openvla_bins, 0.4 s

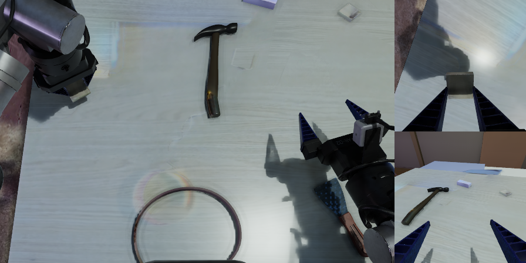R 261 -43 784, -30 -80 52, 95 -26 14, 103. L -268 -98 854, -11 23 97, 85 -48 22, 44. Camera 902, 6 -33 -94

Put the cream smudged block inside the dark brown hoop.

128 128 128 128 128 128 255 140 145 123 126 132 135 0
